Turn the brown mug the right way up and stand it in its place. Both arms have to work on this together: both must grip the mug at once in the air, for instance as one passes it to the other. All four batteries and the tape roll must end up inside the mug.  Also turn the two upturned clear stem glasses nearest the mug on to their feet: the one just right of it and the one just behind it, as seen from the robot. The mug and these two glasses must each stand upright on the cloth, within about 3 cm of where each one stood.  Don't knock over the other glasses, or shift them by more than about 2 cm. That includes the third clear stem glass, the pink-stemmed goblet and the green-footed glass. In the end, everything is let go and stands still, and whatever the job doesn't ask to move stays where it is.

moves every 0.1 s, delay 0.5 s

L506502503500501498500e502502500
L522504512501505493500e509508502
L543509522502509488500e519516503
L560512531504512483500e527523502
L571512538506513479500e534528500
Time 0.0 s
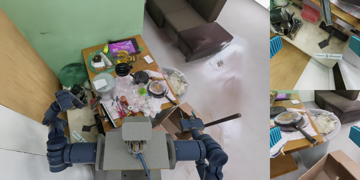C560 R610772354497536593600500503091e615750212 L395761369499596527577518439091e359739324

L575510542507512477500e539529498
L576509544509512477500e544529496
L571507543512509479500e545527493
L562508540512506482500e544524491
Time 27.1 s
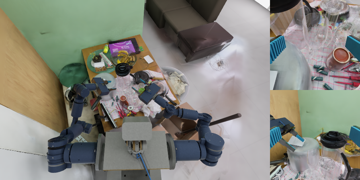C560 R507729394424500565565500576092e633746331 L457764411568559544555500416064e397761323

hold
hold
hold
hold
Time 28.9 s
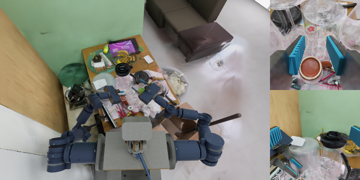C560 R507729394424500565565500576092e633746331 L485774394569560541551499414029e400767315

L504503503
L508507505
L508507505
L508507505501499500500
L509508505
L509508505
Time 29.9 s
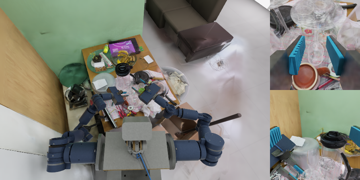C560 R507729394424500565565500576092e633746331 L490778397569559542552500415029e403768315

L509508506
L506504503
L506504503
L507506504
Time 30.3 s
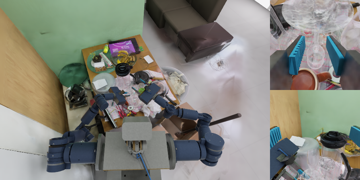C560 R507729394424500565565500576092e633746331 L493781399569559542552499415029e405768315

L505504503
L504503503
L505504503
L503502501500500500471
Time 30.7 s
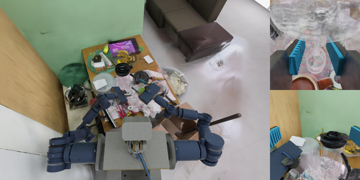C560 R507729394424500565565500576092e633746331 L496784401569559542552499415029e407768316

L501500500500500500471
L500500500500500500489
L500500500500500500490
L500500500500500500490
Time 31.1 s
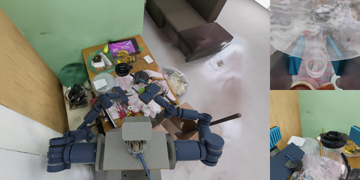C560 R507729394424500565565500576092e633746331 L498786402569559542552499415029e409767316

L501492500
L501484500
L502479501
L503477501
L502487500
L500497500
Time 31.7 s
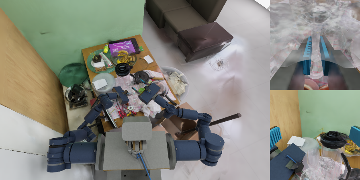C560 R507729394424500565565500576092e633746331 L498785402569559542552499415011e409767317

hold
hold
hold
hold
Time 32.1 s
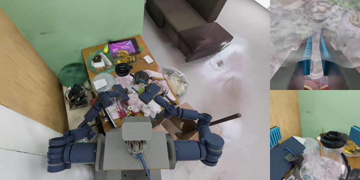C560 R507729394424500565565500576092e633746331 L499776403569559542552500415011e410765319

L500492500
L500483500
L500471500500499500490
L500462500
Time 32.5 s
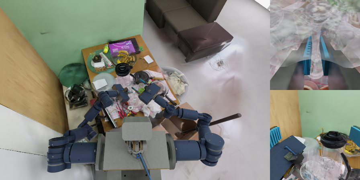C560 R507729394424500565565500576092e633746331 L499777402569559542552500415011e411764320

L501455501500499500490
L500451501
L500450500
L500450500
L501450500
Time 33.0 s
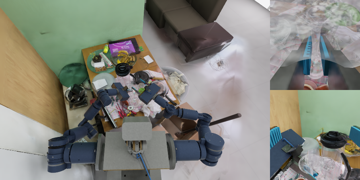C560 R507729394424500565565500576092e633746331 L499766402568559543553500415011e412760325

L501450500
L506451497
L511452493
L517461488
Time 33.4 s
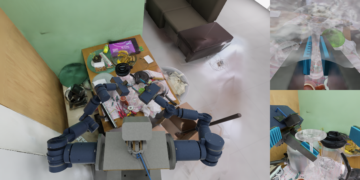C560 R507729394424500565565500576092e633746331 L499744403568559543554499416011e416749334

L521467485
L519475486
L515480489e504479507
L511485492e498482507
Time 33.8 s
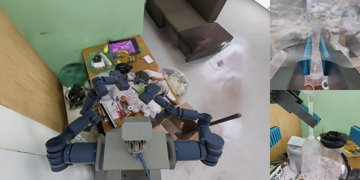C560 R507729394424500565565500576092e633746331 L501723401568559543554499416011e420736341

L508490495
L504495498
hold
hold
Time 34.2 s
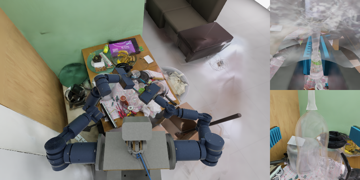C560 R507729394424500565565500576092e633746331 L510712395568559543554499416011e426726344

hold
R501500500500500500460
R500500500500500500460
R500500500500500500460
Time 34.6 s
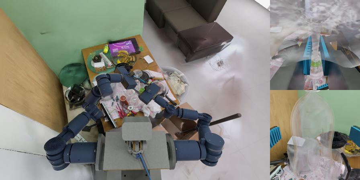C560 R507729394424500565565500576092e633746331 L511710395568559543554499416011e426722345

R500500500500500500460
R500500500500500500460
R500499500500500500460
R500500500500500500460
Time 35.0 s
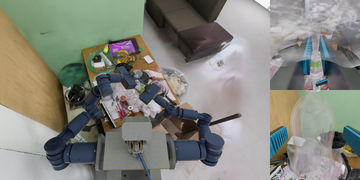C560 R507729394424500565565500576056e633747331 L511710395568559543554499416011e426722345

hold
hold
hold
hold
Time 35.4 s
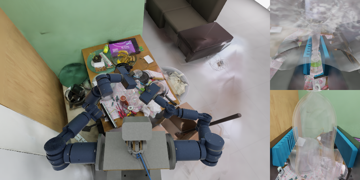C560 R507729394424500565565500576046e633747331 L511710395568559543554499416011e426722345

L500500500500499500522
L500500500500499500522
L500500500500500500511
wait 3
R500500500483500515490 L500500500500500500540
R500500500466499530490 L500500500500500500540
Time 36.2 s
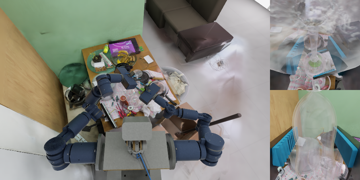C560 R507729394424500565565500576046e632747330 L512709394568559544554499416032e426722345

R499501499463499534490 L500500500500500500530
R499501499463500533490 L500500500500500500509
R499503498462499533490 Le493496503
R499502499462499534490 Le492495504
R499502499462500534490
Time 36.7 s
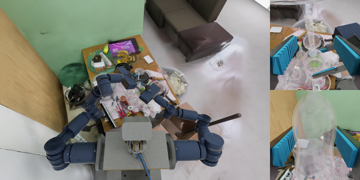C560 R507729395424500565561534572046e630751327 L512709394568559544554499416071e426722345

R499501499463500533490
R499500499463499534490
R499501499462499534490e463518474
R499501499462500533490e459516474
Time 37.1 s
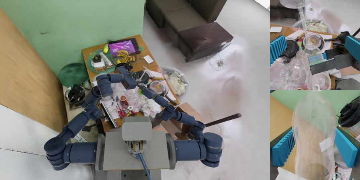C560 R507729395424500565528590533046e622762318 L511709394568559544554499416079e425722345

R499500498462500534490
R499499499463499534490
R499499499463499534490
R499499499463500534490e455500478
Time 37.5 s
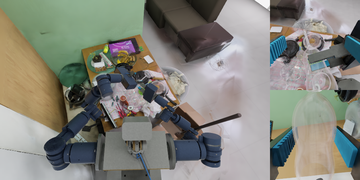C560 R507729395424500565479594475046e609771308 L511709394568559544554499416079e425721346

R499499499463500534490 Le495497502
R498499499479500519490 Le495497502
R498499499496500503490
R500500500e504501502
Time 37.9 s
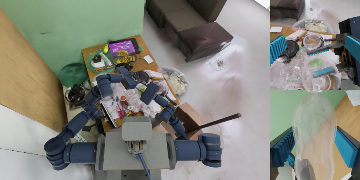C560 R507729394424500565442543431046e592774298 L512709394568559544554499416079e424721346

Re505501502
hold
hold
hold
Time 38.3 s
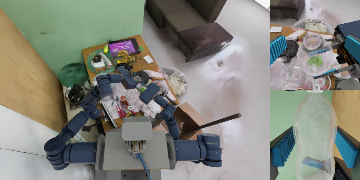C560 R507729394424500565435499424046e581774292 L512709394568559544555499416079e423721346

R500489501
R500478502
R501479501501500501490e508496519
R501484501e513498517
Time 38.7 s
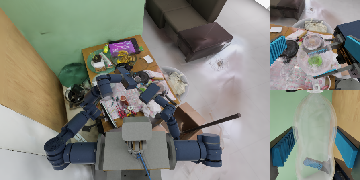C560 R507729394424500565435500424046e581773294 L511709394568559544554499416079e423721346

R501492501
R500497500
hold
hold
hold
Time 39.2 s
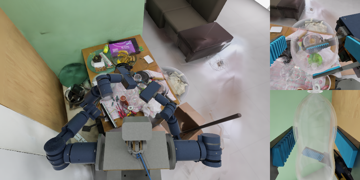C560 R507721395424500565435499424046e582772298 L512709394568559544554499416079e423721346

L500500500500500500460
L500500500500500500460
L500500500500500500460
L500500500500500501460
L500500500500500501460
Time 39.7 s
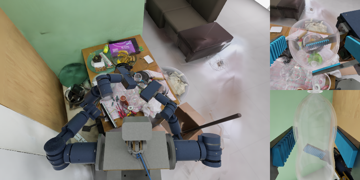C560 R507720395424500565435500424046e583772300 L512709394568559544554499416079e423721346

L500500500500500500460
hold
hold
hold
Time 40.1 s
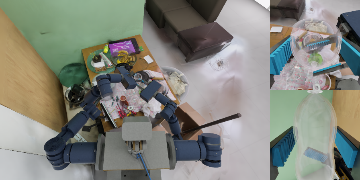C560 R507720395424500565435499424046e583772300 L511709395568559544555500416056e423721346

hold
R500500500500500500520
R500500500500500500520
R500500500500500500513
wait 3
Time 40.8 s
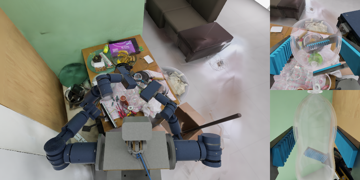C560 R507720395424500565435499424051e583772300 L511709395567559544555500416056e423720346

R504500496500500500527 L496503502
R509500492500500500527 L492507505
R511501491500500500510e515505498 L490508506
R507501494e515503501 L493505505
R507501494504500495500 L493506505
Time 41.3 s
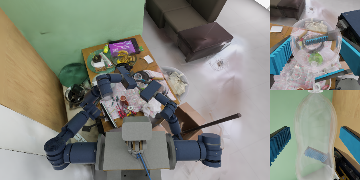C560 R507720395424500565435499424066e584772300 L511709395567560544555500416056e422721346

R510501492508500492500 L492507506500500499490
R509501493508500493500 L492507506
R507502494508500493500 L492507505
R506502494508500493500 L491507506
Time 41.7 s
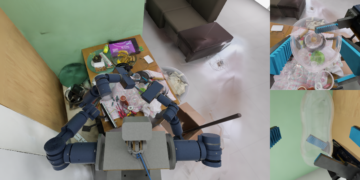C560 R511720392424499565435500424092e587773299 L508712396567560544555500416056e420723346

R506503494508500493500 L490508506
R505505494509500492500 L491509506500500499490
R503507494509499491500 L492509506
R502507495507499493500 L493508505
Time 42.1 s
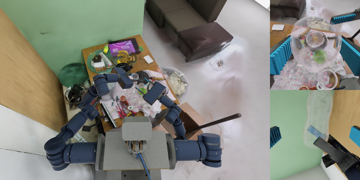C560 R514720389424499565436516425092e594775299 L505715399568559544555499416056e417726346

R501507497507500493500e509501496 L496510503e500510496
R500506498508500492500 L496513502499500499490e500512495
R499506498508499493500 L496513502
R499504499508499493500 L498513502
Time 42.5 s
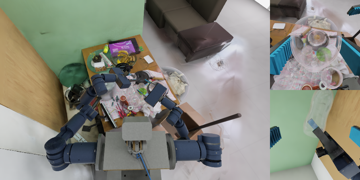C560 R516722386423499564439534428092e600775298 L501719401568559544555499416056e414729345

R499503499509500493500 L500514501
R499503499509500493500 L500514500
R499504499508500492500 L500514500
R499505500509500491500 L500514500
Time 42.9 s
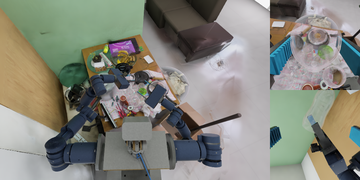C560 R516724384423499563444549433092e605776298 L499723402569558543554497416056e413734343

R499504500508500493500 L500512500
R499503500508500494500 L500512500
R499503499508499493500 L499513500500500499490
R499503499508499492500 L500514500
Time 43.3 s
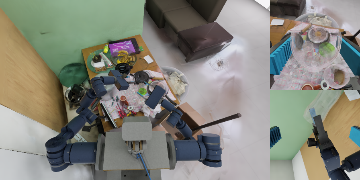C560 R516726384422500563451563440092e610775299 L499729402569558543554497416056e412738341

R500502500509500493500 L500514500
R500502500509500493500e504499500 L500513500
R500502500508500493500 L500514500
R499502500508500493500 L500514500
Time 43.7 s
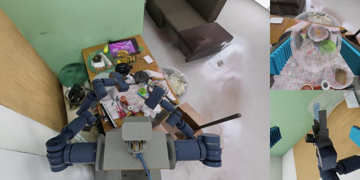C560 R515727384422500562459575449092e613774300 L499735402570558543554497416056e411742339

R499503500510500492500 L500514500499500499490
R499503500509500493500 L500511500
R500502500507500493500 L499512501
R500501500508500493500 L500514500
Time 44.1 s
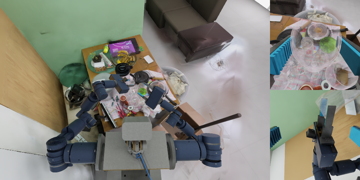C560 R515728383422500562468585459092e617773301 L499741402570558543554497416056e410746336

R500501500509500493500 L500514500
R500501499518500485500 L500514500
R500501500528500476500 L500514500
R501500501526500478500 L500512500
